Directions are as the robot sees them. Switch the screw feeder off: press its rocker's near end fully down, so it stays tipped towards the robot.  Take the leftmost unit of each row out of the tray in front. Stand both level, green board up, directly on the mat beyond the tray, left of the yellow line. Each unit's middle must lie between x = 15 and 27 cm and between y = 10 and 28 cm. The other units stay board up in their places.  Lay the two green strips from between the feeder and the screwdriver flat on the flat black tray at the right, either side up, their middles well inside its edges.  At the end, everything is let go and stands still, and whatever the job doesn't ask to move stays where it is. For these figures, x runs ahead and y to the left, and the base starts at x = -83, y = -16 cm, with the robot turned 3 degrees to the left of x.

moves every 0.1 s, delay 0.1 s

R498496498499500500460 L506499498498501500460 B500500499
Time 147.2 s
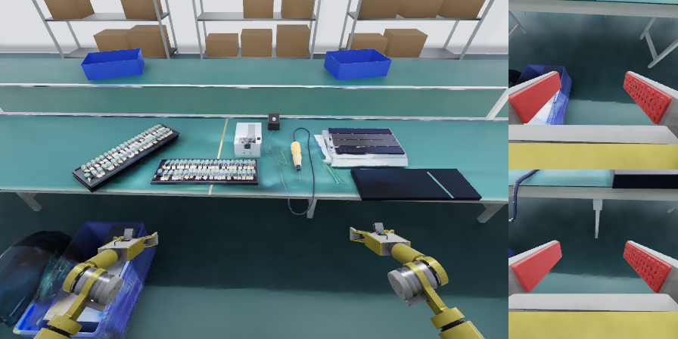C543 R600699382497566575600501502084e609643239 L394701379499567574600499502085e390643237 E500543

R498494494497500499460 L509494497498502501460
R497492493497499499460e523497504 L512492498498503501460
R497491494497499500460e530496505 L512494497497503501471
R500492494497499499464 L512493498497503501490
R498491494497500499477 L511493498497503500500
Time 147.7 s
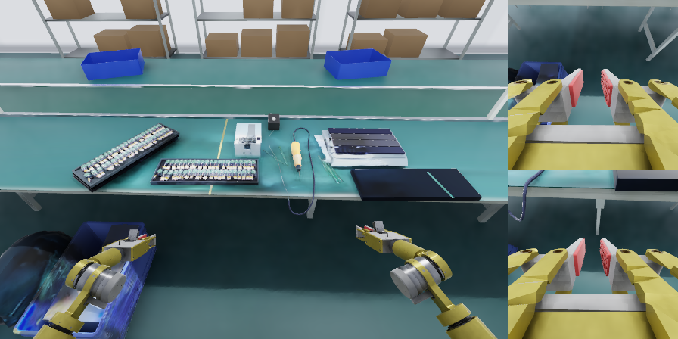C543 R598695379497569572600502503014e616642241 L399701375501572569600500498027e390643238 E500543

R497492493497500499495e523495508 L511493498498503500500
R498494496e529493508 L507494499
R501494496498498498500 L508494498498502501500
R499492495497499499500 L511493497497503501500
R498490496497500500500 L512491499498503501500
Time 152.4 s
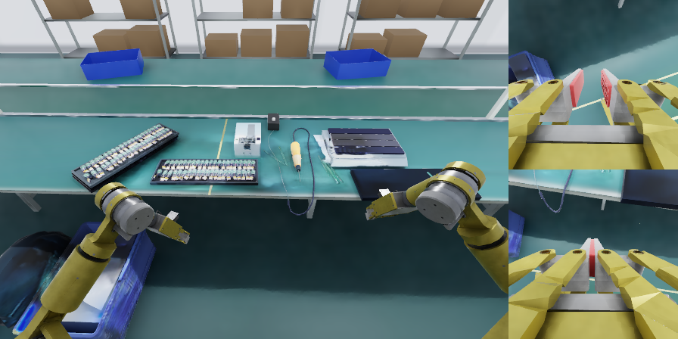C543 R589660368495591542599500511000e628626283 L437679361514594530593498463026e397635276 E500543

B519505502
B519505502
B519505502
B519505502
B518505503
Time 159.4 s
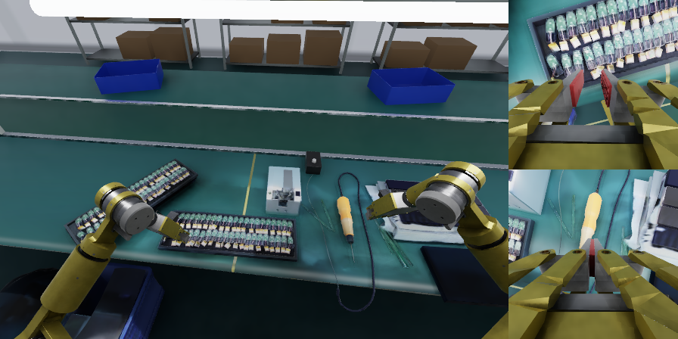C543 R590661368495591542599500511000e629627282 L438680361514594530593498463026e398636275 E500543

B519505503
B519505503
B519505503
B518505503
B518505503
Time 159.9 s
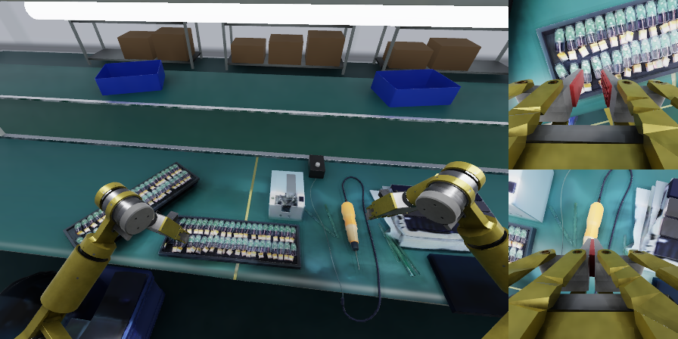C543 R588660367495591542599500511000e627626281 L436680359514594530593498463026e396635274 E500543

B518504502
B519504502
B519504503
B519505503
B519505503
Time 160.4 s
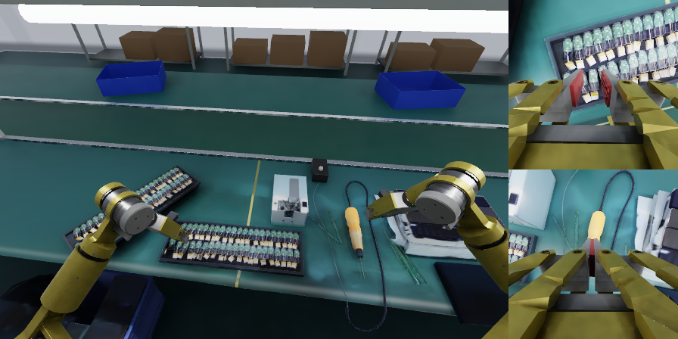C543 R590659367495591542599500511000e629625282 L438678360514594530593498464026e398633274 E500543

B519505503
B519505502
B519505502
B519505502
B519505503
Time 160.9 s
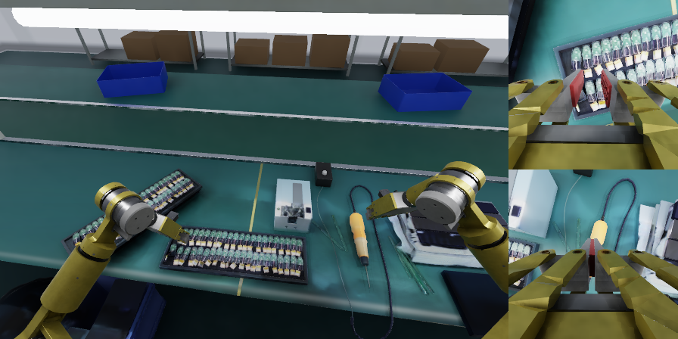C543 R589660367495591542599500512000e629626281 L437680358514594530593498464026e398635272 E500543

B519505503
B514504502
B509503501
hold
hold
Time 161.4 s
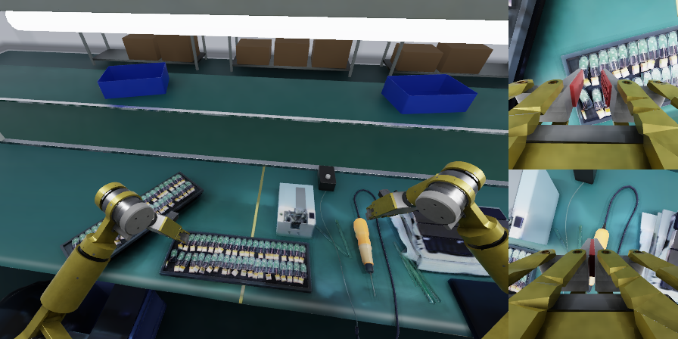C543 R589658369495591542599500511000e627624283 L437678362514594530593498463026e397633276 E500543

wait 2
R488504502500501501500e492501503
R458512506498503502500e471502514
R424516509497505502500e447500526
R406508511499505500500e434494530
R411497509502503498500e437489526
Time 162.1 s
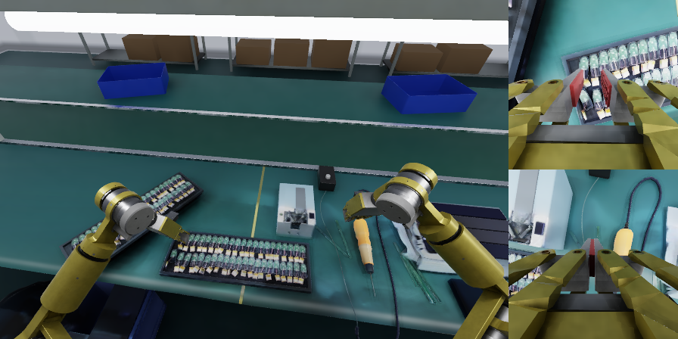C543 R568663371497592540600502504000e615624289 L437678362514594530593498463026e397633276 E500543

R439492506503501499500e458491516
R475495502e484496505
R496499500
hold
hold
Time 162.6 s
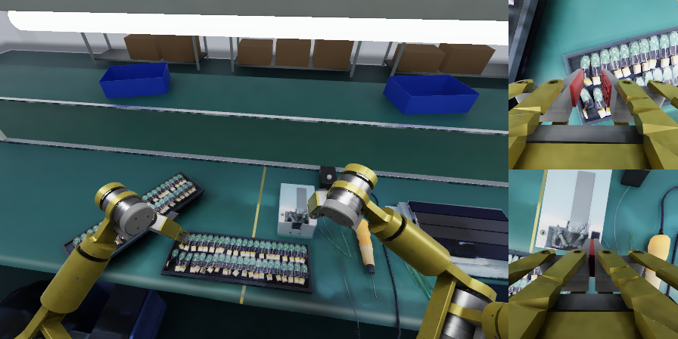C544 R546666370498591542600501503000e598625293 L436682358514594530593498464026e397637272 E500543

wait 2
R500502503500500500504
R501504506
R502505506
R502504505
R501504504
R501504504
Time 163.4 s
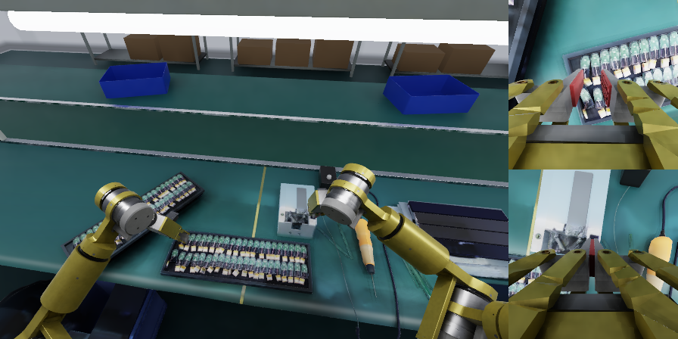C544 R547668372498591542600501503000e598625293 L436682358514594530593498464026e397637272 E500543

R501503504
R501503503
R501503503
R501502503
R501502502
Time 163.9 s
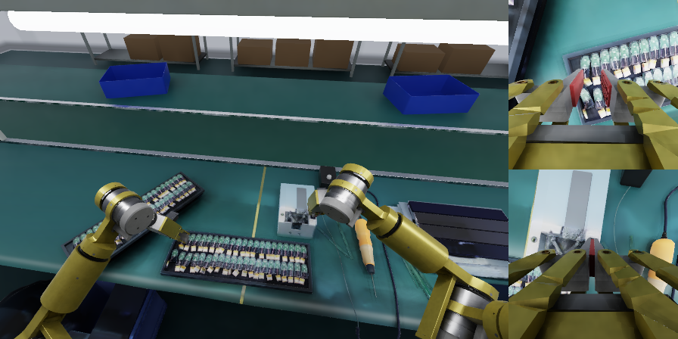C544 R547669374498591542600501503000e599625293 L436682358514594530593498464026e397637272 E500543

R500502502
R500502502
R501501502
R501501501
R500501501
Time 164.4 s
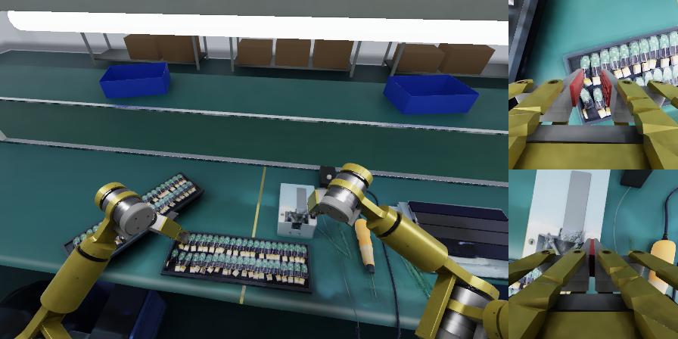C544 R547670375498591542600501503000e599625293 L436682358514594530593498464026e397637272 E500543

R500502502
Re503497504
Re503497503
R501501500
R500502500
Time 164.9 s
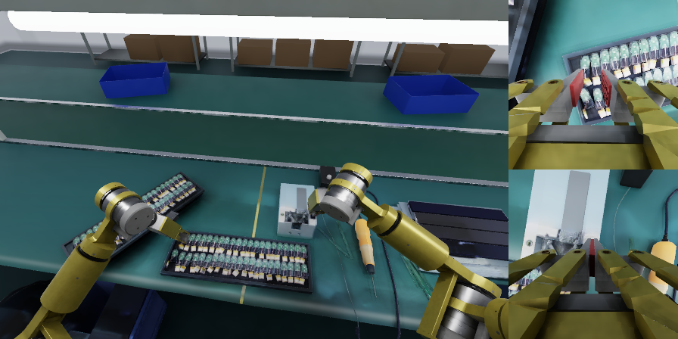C544 R548671376498591542600501503000e600624294 L436682358514594530593498464026e397637272 E500543

R500502500
R500502500
R500503500
hold
hold
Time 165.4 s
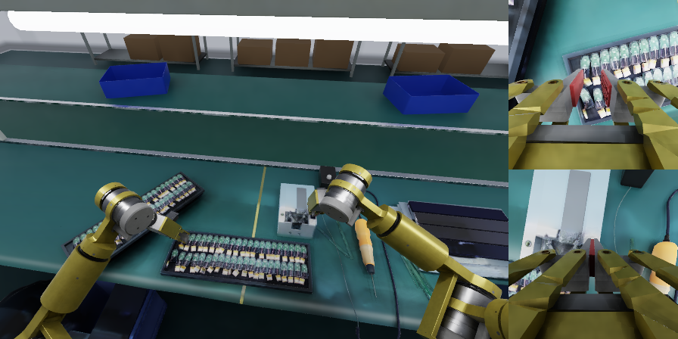C544 R547672376498591542600501503000e600624294 L436682358514594530593498464026e397637272 E500543

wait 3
R500501500
R500502500
R500502500
R500502500
hold
R500502500
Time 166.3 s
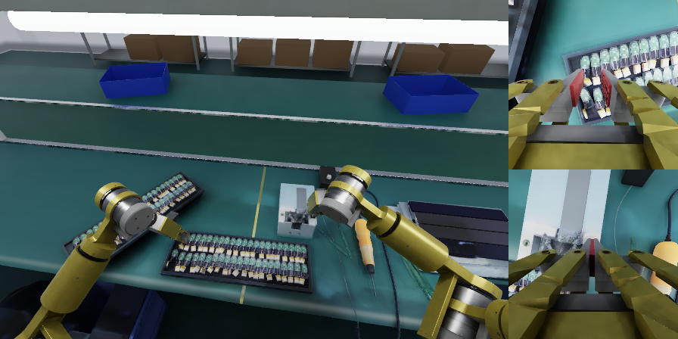C544 R547673376498591542600501503000e600625293 L436682358514594530593498464026e397637272 E500543

hold
hold
R501495500
R501490500
R500487500500500500517
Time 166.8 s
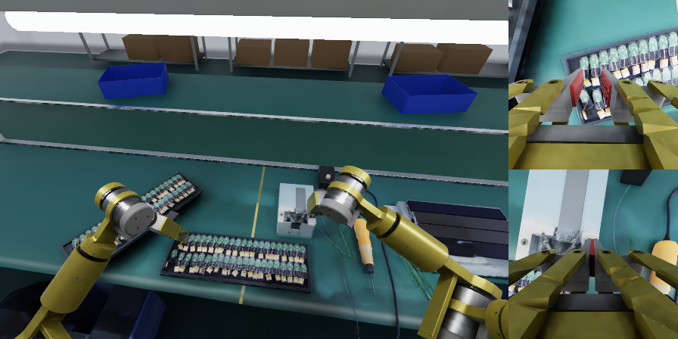C544 R547673376498591542600501503000e600625293 L436682358514594530593498464026e397637272 E500543

R499486500500500500517
R499486500500500500515
R500485501
R500485501
R500485501
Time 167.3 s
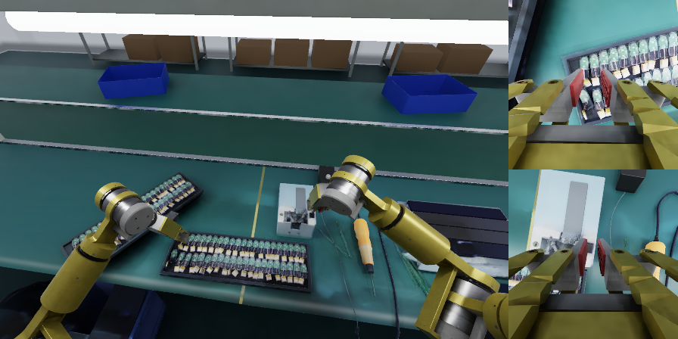C544 R548665376499591542600500502015e599622296 L436682358514594530593498464026e397637272 E500543

R499491501
R499498500
hold
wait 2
L499502502
L498505503
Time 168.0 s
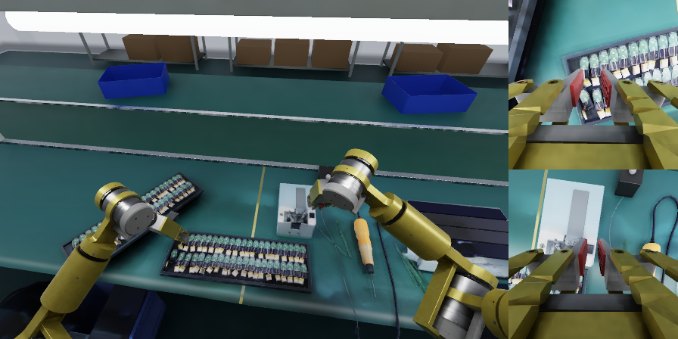C544 R548662376499591542600500502015e599621297 L436682358514594531593498464026e397637272 E500543

L497505504500501500500
L497505504
L497504503
L498504503500501500500
L498503503
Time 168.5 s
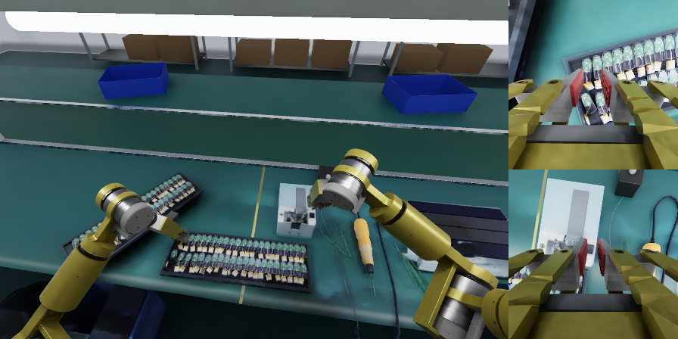C544 R548662376499591542600500502015e599621297 L435684360514594531593498463026e395637272 E500543

L498503502
L499503502
L499502502e493499501
L498502502501501500500e493499501
L498502502
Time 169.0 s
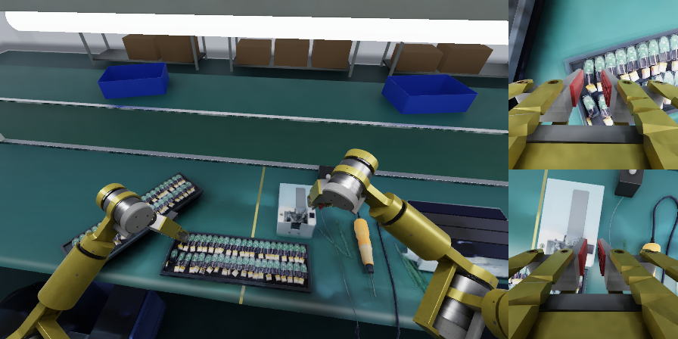C544 R548662376499591542600500502015e599621297 L434685361515594531593498462026e394637272 E500543

L499502501
L499502501
L499502501
L499501501
L499501501
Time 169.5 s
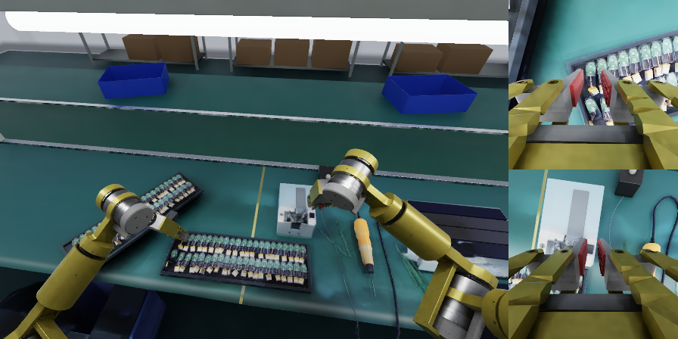C544 R548662376499591542600500502015e599621297 L434686362515594532592498462026e393637272 E500543

L499502502
L499502502500501500500
L499502501
L499502501
L499501501
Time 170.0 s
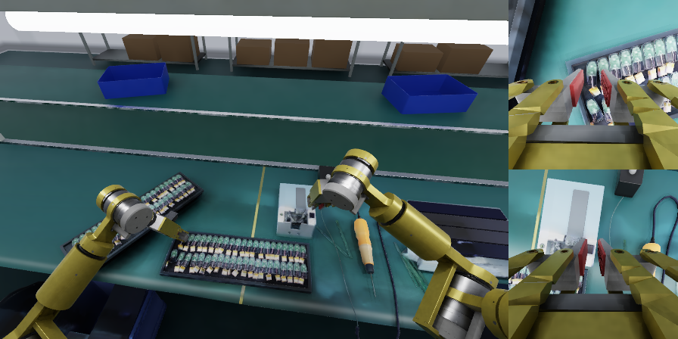C544 R548662376499591542600500502015e599621297 L433687362515594531592498461026e392637272 E500543

hold
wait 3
L500502500
L500503500
L500504500499501500500
L500503500
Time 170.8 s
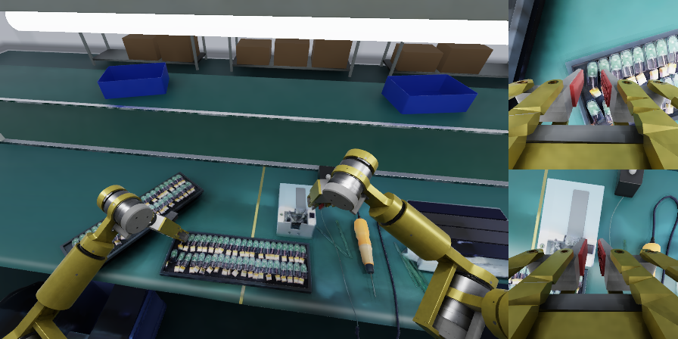C544 R548662376499591542600500502015e599621297 L433688363515594531592498460026e392637272 E500543

L500503500
L500502500
L499502500
L500502500
L500502500
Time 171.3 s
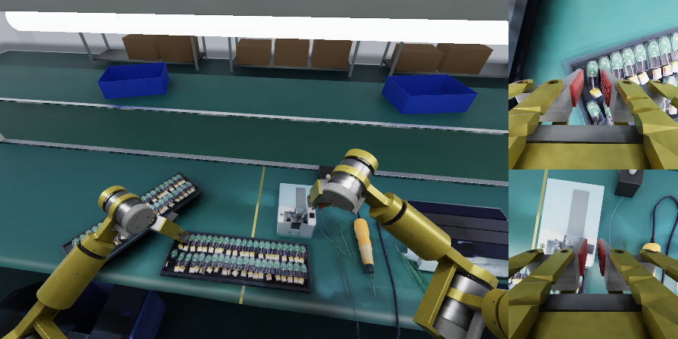C544 R548662376499591542600500502015e599621297 L433689363516594530592498460026e392637272 E500543

hold
L500502500
L500502500
L500502500
L500502500
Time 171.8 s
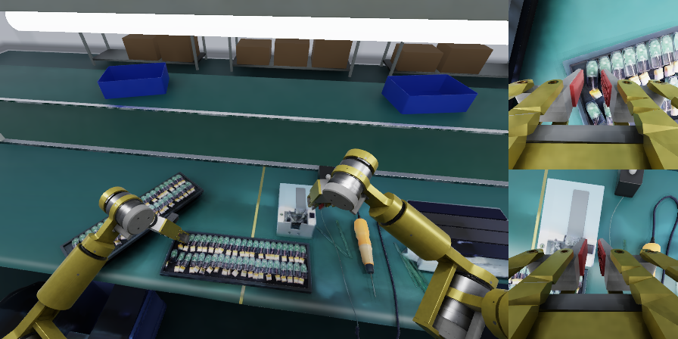C544 R548662376499591542600500502015e599621297 L433690363516594530592498460026e392637272 E500543

hold
L500502500
L500502500
hold
hold
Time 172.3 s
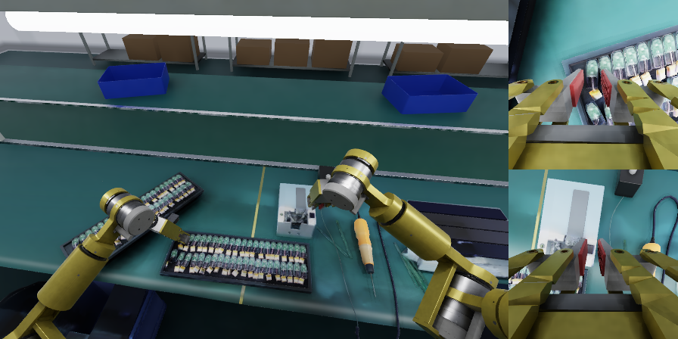C544 R548662376499591542600500502015e599621297 L433691363516594531592498460026e392637272 E500543

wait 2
L497500500
L495500501
L493500501
L492500501
L494501501
L495500501
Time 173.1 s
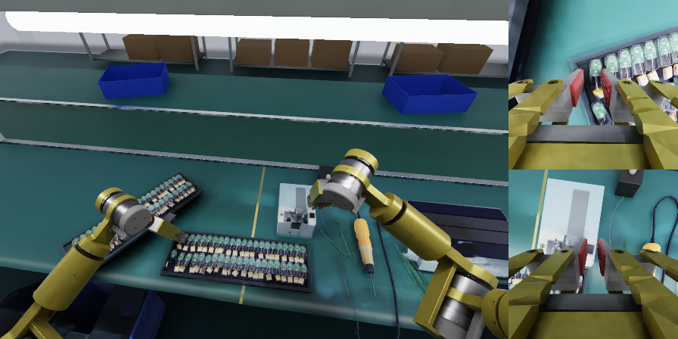C544 R548662376499591542600500502015e599621297 L431691363516594531592498460026e390637271 E500543

L494500501
L494500501
L495500501
L498496500
L501492500
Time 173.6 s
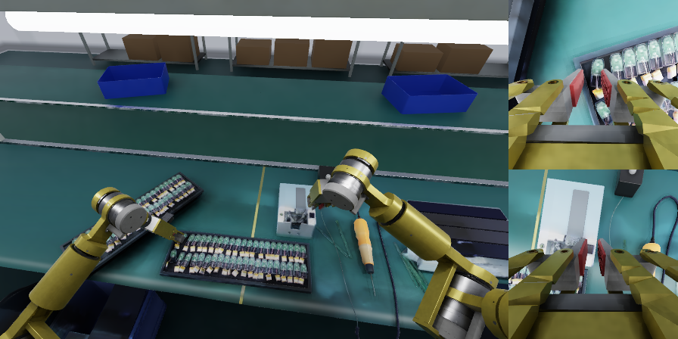C544 R548662376499591542600500502015e599621297 L429691364516594531592497460026e389637271 E500543

L504491499
L506492499
L504495499
L501498500
hold
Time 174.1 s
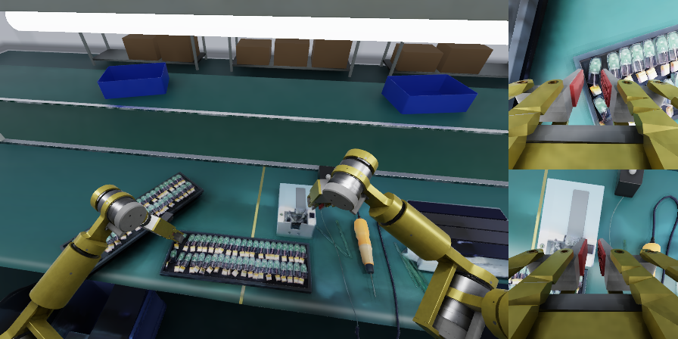C544 R548662376499591542600500502015e599621297 L429689363515594530592498460026e389636272 E500543

hold
L500494500
L501488500
L501488501
L501495502500503501500
L501501503500505501500
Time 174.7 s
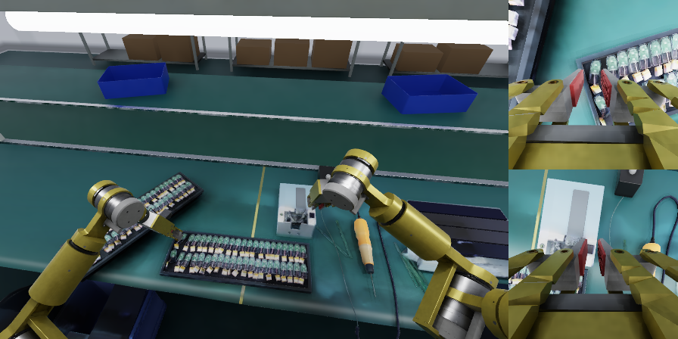C544 R548662376499591542600500503015e599621297 L429685363515594530591498459026e390636274 E500543

L501503503501504500500
L501503502501504500500
L501502502500504500500
L501502502500503500500
L500501502500502500500
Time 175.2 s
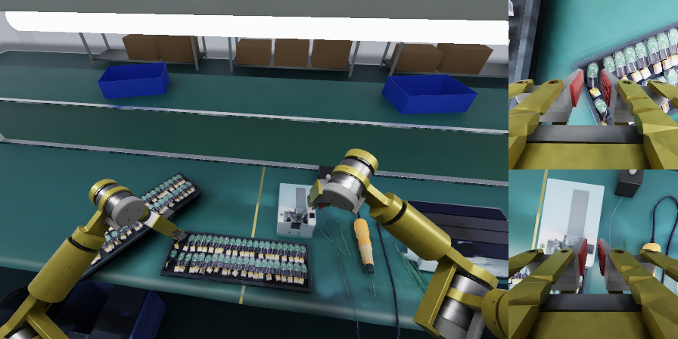C544 R548662376499591542600500502015e599621297 L430686364517594529588499452026e388635275 E500543

L500501501500503500500
L501501502
L500502502500502501500
L500502501500503501500
L501501501501503500500
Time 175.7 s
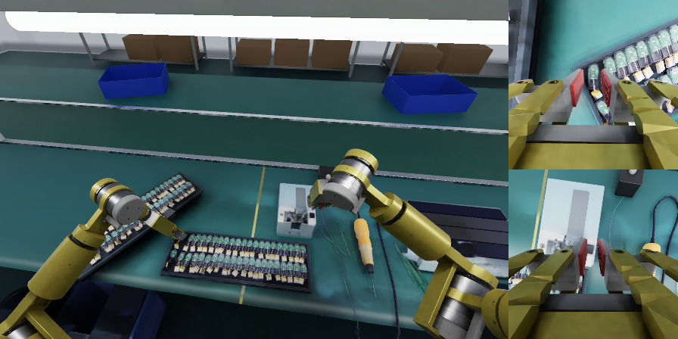C544 R548662376499591542600500502015e599621297 L431687365518594528585499448026e387634276 E500543

L501501502501503500500
L501502501
L500502501500502500500
L501502501500503500500
L500501502500503500500
